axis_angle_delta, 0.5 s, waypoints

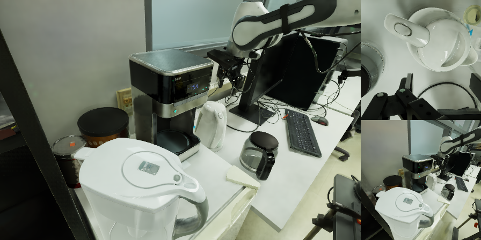R 708 -239 314, 7 -4 -100, 92 -38 8, 75. Camera 432 517 653, 46 -69 -55, -80 -59 7

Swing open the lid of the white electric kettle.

position: 1.1 0.0 -7.7; rotation: 0.95 -0.22 0.23 0.9; gripper: 7.6
